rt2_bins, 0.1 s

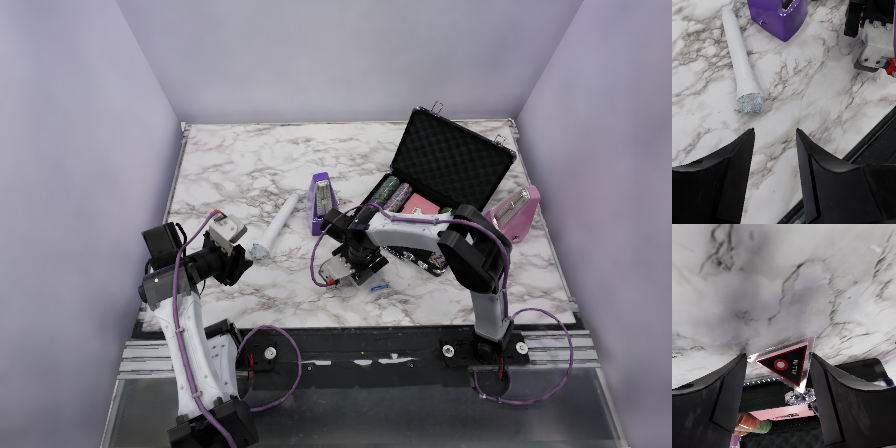R 249 -39 16, 9 -2 -100, 79 61 6, 60. L 185 263 179, 63 -57 -53, -67 -74 0, 39. Camera -171 60 941, 50 -1 -87, -2 -100 0

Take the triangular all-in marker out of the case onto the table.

0 121 134 131 136 135 126 119 128 128 128 128 128 128 134
